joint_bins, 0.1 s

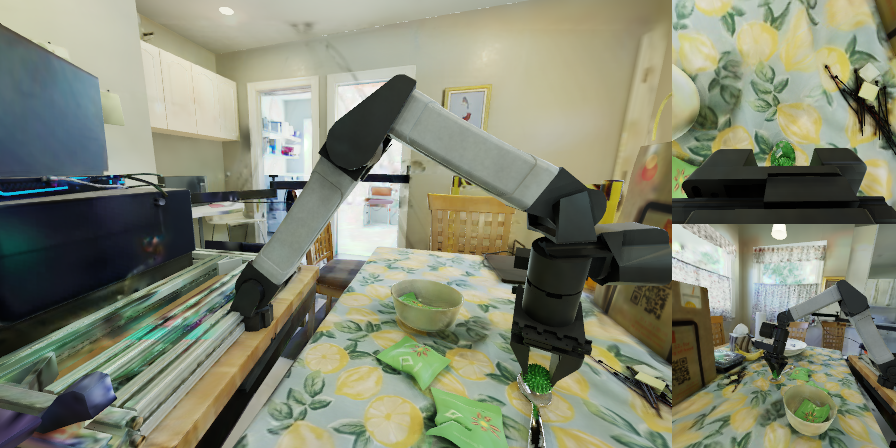R joints -4 125 95 -52 -19 -68, 433 -10 31, 15 32 -94, 91 -42 0, 22. Camera 216 -388 316, -18 96 -19, 98 19 0

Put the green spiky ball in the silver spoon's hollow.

128 128 128 128 128 128 52
